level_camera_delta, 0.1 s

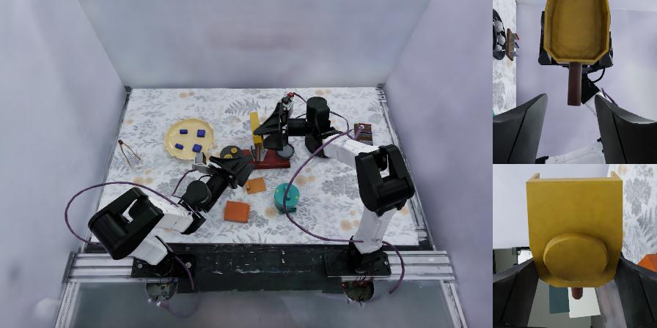R 27 742 522, -99 12 10, 13 99 6, 78. L -11 758 440, 57 -12 81, -13 -99 -5, 53. Camera 968, -2 87 50, 100 2 0

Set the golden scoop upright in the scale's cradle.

R500500500500500500459 L510486505503498498500
